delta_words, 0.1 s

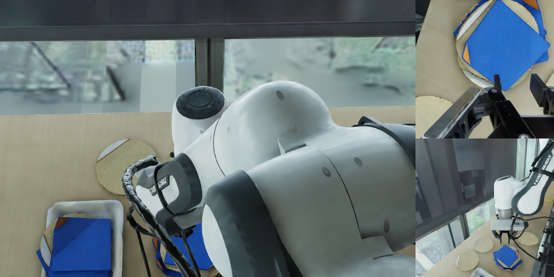R -7 1112 540, 0 100 -2, -51 2 86, 40. Camera 1211, 0 85 53, 100 0 0

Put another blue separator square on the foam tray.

R right 10 up 10 near 31 tipaway 1 ccw 4 close 1
